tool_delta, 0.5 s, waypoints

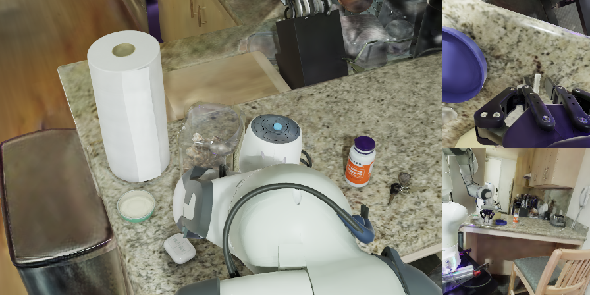R 52 894 634, -6 99 10, -81 1 -58, 30. Camera 907, 0 70 71, 100 0 0

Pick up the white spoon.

R501501502499501499470
